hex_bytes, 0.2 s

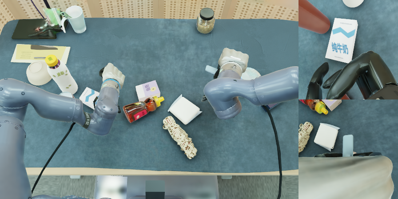R 216 687 440, -35 92 16, 40 0 92, 20, tips -12 96 114, -25 117 138, -35 75 101, -46 77 80, -64 76 77. L -179 789 432, -35 93 -8, 28 19 94, 75, tips 5 77 138, 16 143 147, 28 73 101, 37 82 77, 52 86 66. Camera 872, -2 90 44, 100 2 0

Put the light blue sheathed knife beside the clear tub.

69286A7958307BA77CFFF80080080080080080080080080080080080080080080078A84E79B82471B71B3F8800800800800800800800800800800800800800800800
